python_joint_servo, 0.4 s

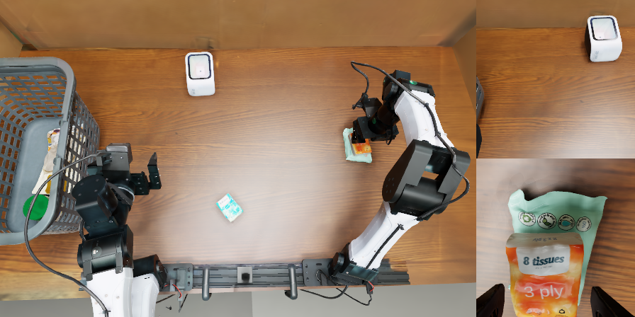R joints -17 120 95 -68 0 -23, 376 -366 66, -3 0 -100, 8 -100 -1, 59. L joints 13 37 33 -22 11 7, 274 272 231, 90 1 -43, 1 -100 0, 98. Camera 37 40 896, 32 -3 -95, -3 -100 2
right.servo_j([-0.300, 2.102, 1.654, -1.188, -0.004, -0.404])
right.gripper.move(0.059)
left.servo_j([0.222, 0.645, 0.571, -0.384, 0.188, 0.115])
left.gripper.move(0.098)

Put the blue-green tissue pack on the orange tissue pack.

right.servo_j([-0.181, 1.986, 1.758, -1.387, -0.002, -0.356])
right.gripper.move(0.067)
left.gripper.move(0.099)
